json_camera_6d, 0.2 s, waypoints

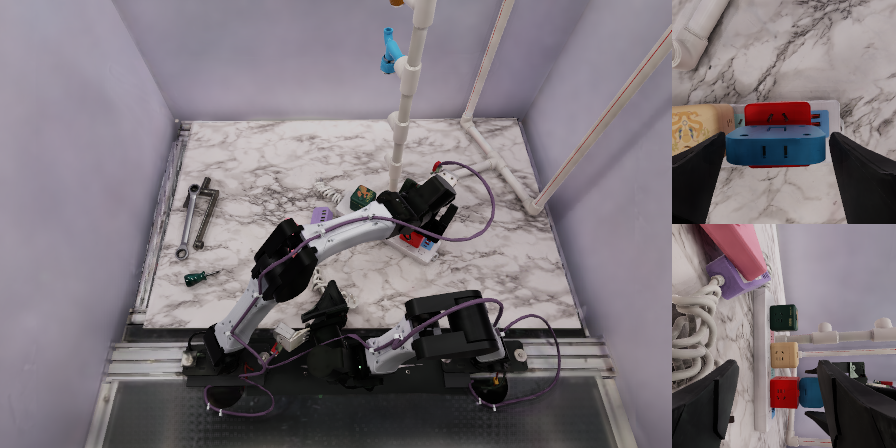R -19 162 894, -34 -77 54, 13 -61 -78, 63. L 216 -14 979, 41 -16 90, 81 52 -28, 83. Camera 968, 0 -49 -87
{"right": {"position": [-0.019, 0.162, 0.894], "rotation": [-0.934, 0.194, -0.301, 0.127, -0.607, -0.784], "gripper": 0.063}, "left": {"position": [0.216, -0.014, 0.979], "rotation": [0.425, -0.837, -0.343, 0.805, 0.523, -0.279], "gripper": 0.083}}

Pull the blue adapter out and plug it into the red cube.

{"right": {"position": [-0.019, 0.162, 0.894], "rotation": [-0.934, 0.195, -0.300, 0.126, -0.607, -0.785], "gripper": 0.064}, "left": {"position": [0.214, -0.013, 0.977], "rotation": [0.426, -0.837, -0.342, 0.805, 0.523, -0.278], "gripper": 0.086}}
